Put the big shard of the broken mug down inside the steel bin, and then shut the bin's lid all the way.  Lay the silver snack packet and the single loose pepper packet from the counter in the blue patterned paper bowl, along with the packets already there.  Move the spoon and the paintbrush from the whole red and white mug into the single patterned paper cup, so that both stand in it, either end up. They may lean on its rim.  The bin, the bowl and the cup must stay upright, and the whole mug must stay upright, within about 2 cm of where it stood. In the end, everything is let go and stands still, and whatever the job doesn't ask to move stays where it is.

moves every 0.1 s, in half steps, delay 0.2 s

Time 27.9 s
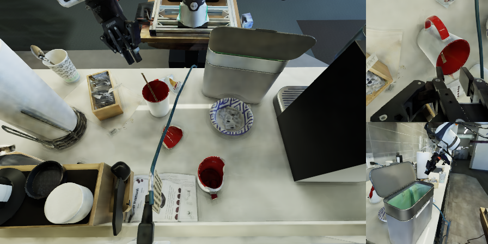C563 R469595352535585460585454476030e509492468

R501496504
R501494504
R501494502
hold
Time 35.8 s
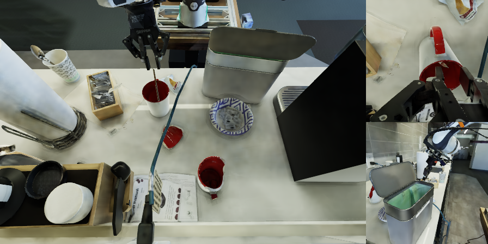C563 R481602352509595469599489497030e514490471

R495528480
R496526478
R496526478
R496526476
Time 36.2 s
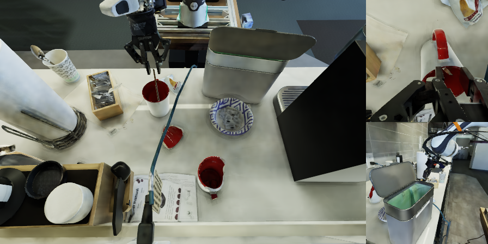C563 R481606351508595470599490497030e514491469

R496522478
R497516479
R497510479
R497506479
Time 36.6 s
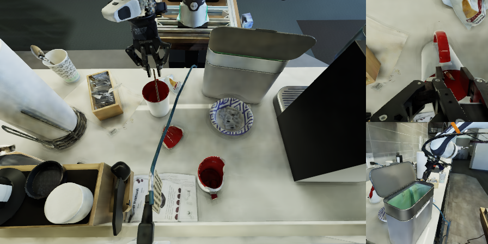C563 R481608351508595471600491497030e514492467

R495506480
R495506480
R496506482
R497506487
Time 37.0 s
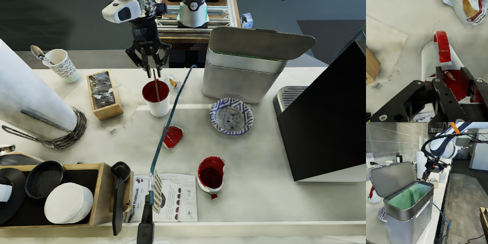C563 R481608350508595470600491496030e514492466

R498504491
hold
hold
R499498504
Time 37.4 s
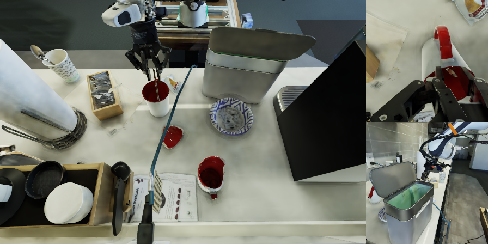C563 R481609348508595470600491496030e514493465

R499498504
R499498504
R501498504
R501498504
R501498504
R501498504
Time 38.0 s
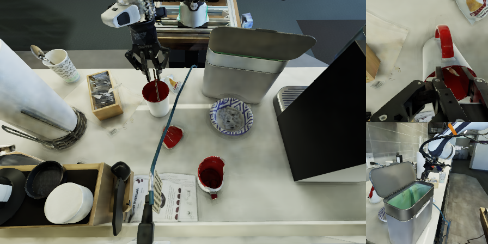C563 R480609348507595470600491496030e514493465

R501498504
R505496512
R509496519
R509496519500500500486
R508496517500500500486
R505496514500500500472
R501498511499500502482
R503470521499500502484
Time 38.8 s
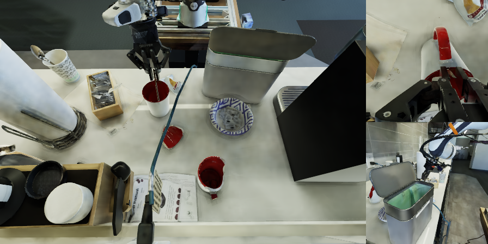C563 R481609349508595470599491496015e514493466

R504440530499500502493
R504410540500500500495
R505392549502500501495
R503382557504500499495
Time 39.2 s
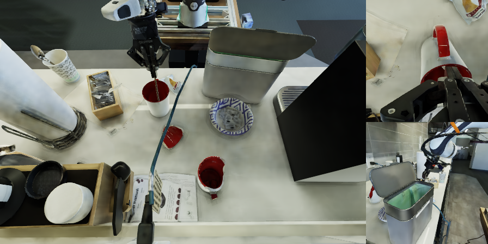C563 R481603350507595468600491497005e514491470

R501380558
R498380560
R495382557506502502495
R492418544506504502495
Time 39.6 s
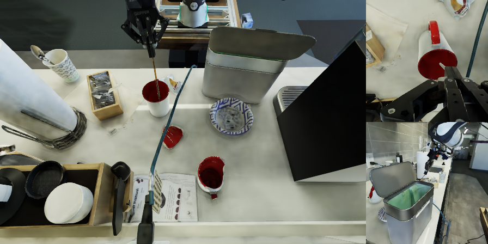C563 R482585355509594467599490498005e515488482

R490452528505504503495
R489484518507504504495
R489504511507502504495
R489508510508502502495
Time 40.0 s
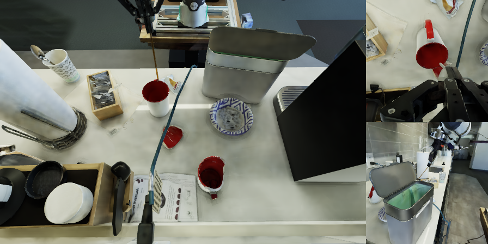C563 R483574359509594466599490498005e516487491

R489508510508502502495
R490506508508502502495
R493502502
R497500497
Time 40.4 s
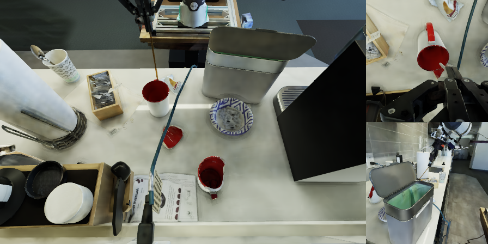C563 R482575361508595469599490497005e516487491

R500496494
R500496494
R501498496
hold
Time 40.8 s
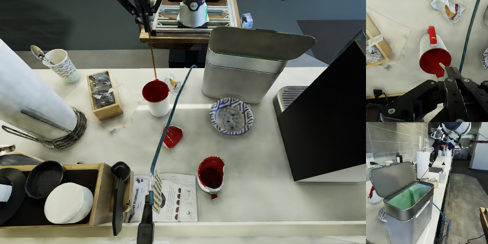C563 R481575361508595470600491496005e516487491

hold
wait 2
R475494516503502505495
R450488532506504508495
R430482545510506509495
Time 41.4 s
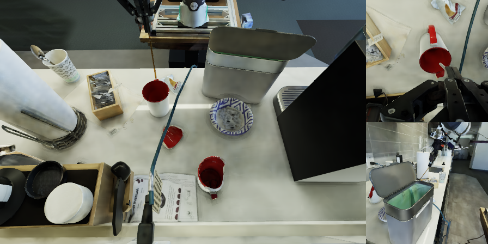C563 R481575361507595470600491496005e516487490

R422476552512506509495
R421474553512508509495
R421472553510508511495
R421476553510506511495
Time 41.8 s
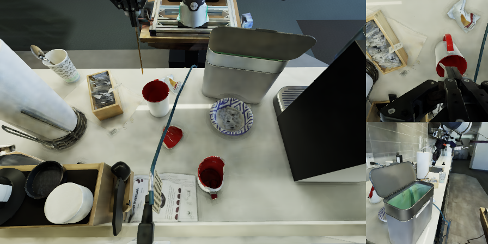C563 R469573367501597477600498493005e516487491

R421478553512506509495
R422480552512506509495
R421482549512506509495
R420484545512506509495
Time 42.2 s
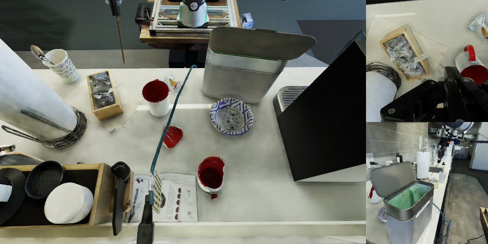C563 R456570375494598484599504489005e515487492

R418488542514506510495
R415490537514506510495
R412492534514506510495
R411494532514506510495
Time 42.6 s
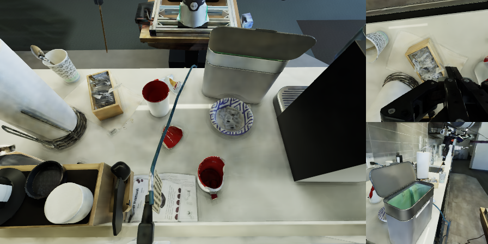C563 R443567383487599491598511485005e514487491

R408498525511506511495
R407500521511504511495
R407502516511504511495
R405506508509502513495
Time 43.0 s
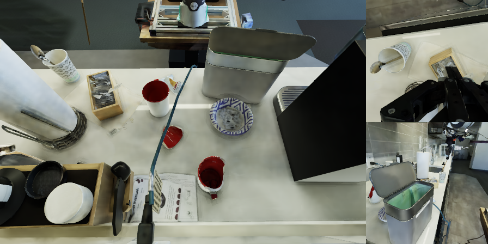C563 R429566389481598498596518481005e512487487

R403510499507500512495
R401514492505500514495
R399522481503498513495
R398530472500496515495
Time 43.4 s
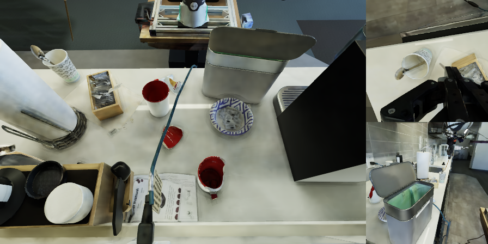C563 R416567392475597504594525478005e508489481

R401534469500496515495
R424556473499494512495
R447574480500494508495
R465586484498494506495
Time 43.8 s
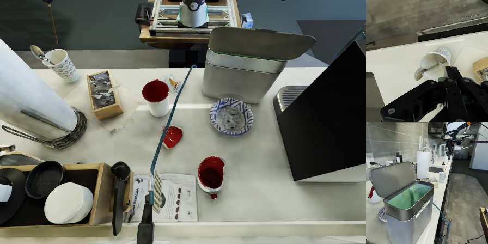C563 R402572390469595505592531476005e504491474

R476594487499492504495
R482596491497494503495
R487592494495494503495
R491568495495496503495
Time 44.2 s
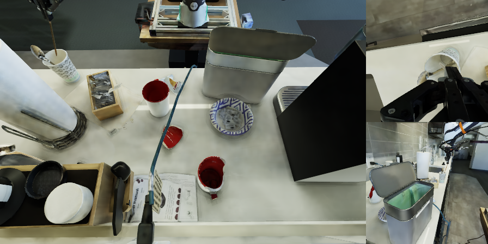C563 R398586389468595507592533478005e501494467

R493556494493496502495
R494546492493496502495
R496542491493498502495
R496540491494498500495
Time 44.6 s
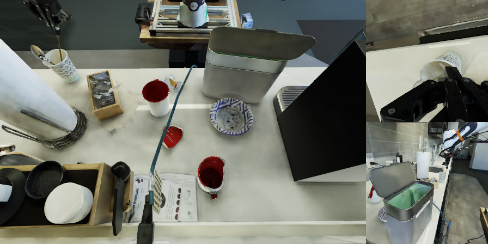C563 R396596389467594507592533479005e498497464

R498534491494498500495
R499528489494498500495
R501524490492498500495
R501522490492498500495
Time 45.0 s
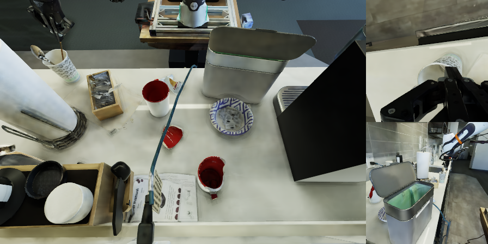C563 R395601389467594508592534480005e497498461

R501522490492498500495
R503522488492498500495
R505518489492500500495
R507512489492500500495
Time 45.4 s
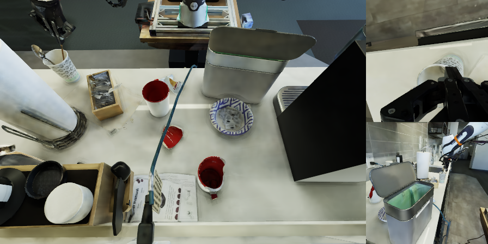C563 R394604388467594508592534480005e496499460

R506508491492500500495
R506504491492498500495
R506504491492498500495
R506504491492498500495
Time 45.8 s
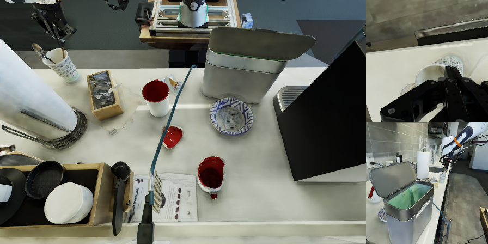C563 R394605388467594508592534480005e496500460

R508502494492498500495
R507500498
R506498502
R505494503
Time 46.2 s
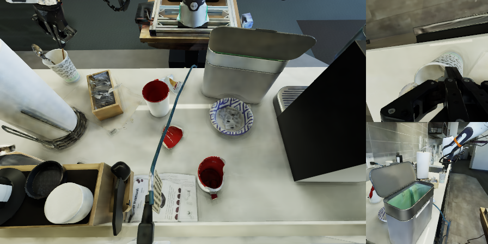C563 R394606387466594505592534478005e496499460

R505492503
R506492502
R504496501
hold
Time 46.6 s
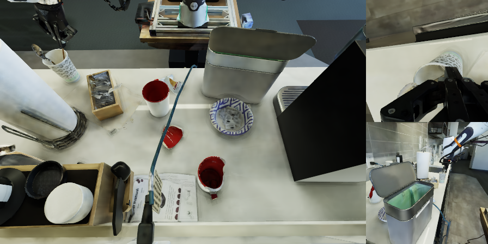C563 R395605387466594504592534479005e496499460

hold
hold
R498502499502500499521
R498500499501500498521
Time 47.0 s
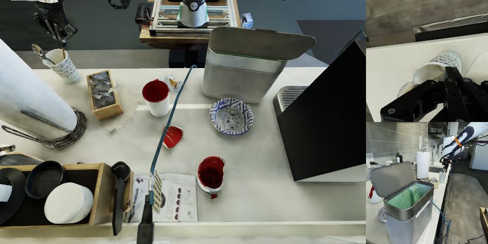C563 R395605387467594503592533479005e497499461

R498500499500502500520
R498500499502502501511
hold
hold
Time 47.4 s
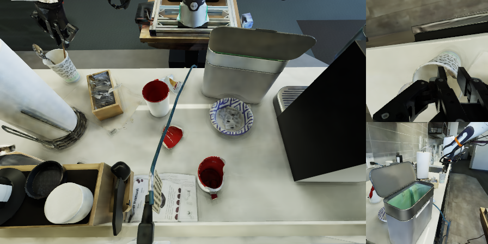C563 R395605387467594503592533479026e497499461

hold
R514456493502500499500
R530410489
R546384459500488492500
R557372433497478487500
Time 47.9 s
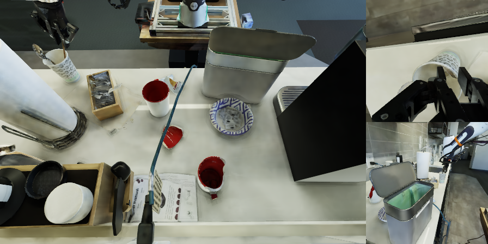C563 R396602386468594504592533480026e498498462

R564406422496472482500
R564446418497470481500
R561478421499472481500
R541496441502478486500
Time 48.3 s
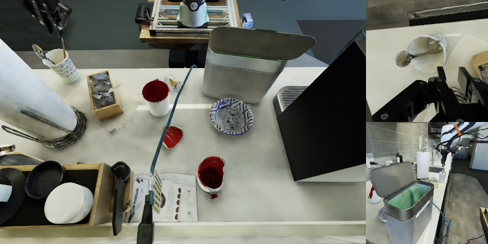C563 R406585376474597499596526490026e501496464

R541510441501480488500
R544518437501478488500
R554522430500476485500
R543518441499480487500
